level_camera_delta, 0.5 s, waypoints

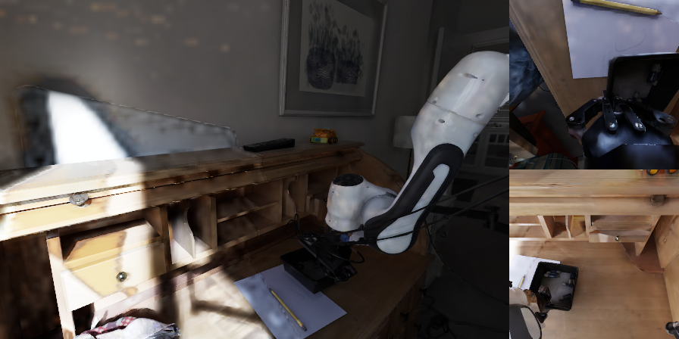R 240 485 667, 4 97 23, -52 -17 84, 6. Camera 539, 0 21 98, 100 0 0

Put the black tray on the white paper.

R478492431503506500495
